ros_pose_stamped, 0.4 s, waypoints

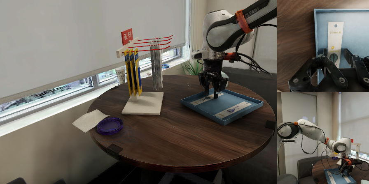R 618 -118 19, -2 0 -100, -96 28 2, 47. Camera 302 626 386, 67 -63 -39, -71 -70 -9
pose: {position: {x: 0.6179, y: -0.1180, z: 0.0188}, orientation: {x: 0.598, y: -0.801, z: -0.008, w: 0.007}}
gripper: {position: 0.0472}

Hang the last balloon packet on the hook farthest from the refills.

pose: {position: {x: 0.6189, y: -0.1189, z: 0.0170}, orientation: {x: 0.599, y: -0.801, z: -0.001, w: 0.000}}
gripper: {position: 0.0469}
